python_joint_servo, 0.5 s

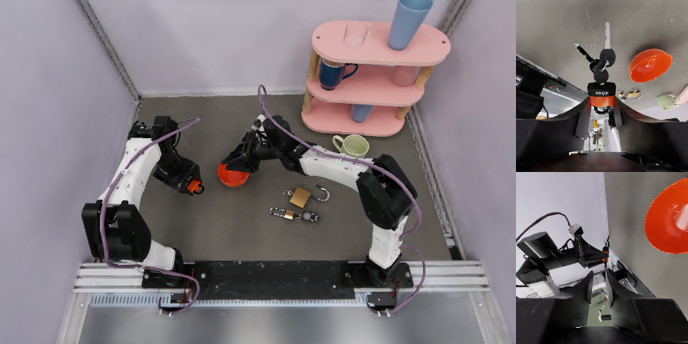R joints 43 107 75 6 -33 79, 291 135 202, 16 92 -36, -16 -34 -93, 26. L joints -3 85 73 -76 6 -60, 237 246 156, 2 -11 -99, 84 -54 7, 42. Camera -162 18 949, 49 3 -87, 0 -100 -4
right.servo_j([0.758, 1.874, 1.315, 0.110, -0.579, 1.382])
right.gripper.move(0.026)
left.servo_j([-0.047, 1.477, 1.274, -1.332, 0.108, -1.049])
left.gripper.move(0.042)

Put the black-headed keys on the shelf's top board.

right.servo_j([0.637, 2.196, 1.619, -0.031, -1.144, 1.321])
right.gripper.move(0.021)
left.servo_j([-0.193, 1.528, 1.376, -1.325, 0.160, -0.752])
left.gripper.move(0.000)
